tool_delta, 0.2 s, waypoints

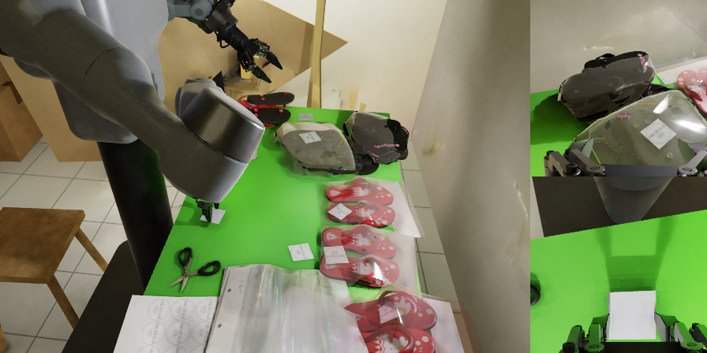R -128 715 720, 0 100 0, 29 0 96, 47. L 28 531 1088, 75 59 -30, -38 1 -93, 89. Camera 748, 0 64 77, 100 0 0

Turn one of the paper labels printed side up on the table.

R498501490500500500496
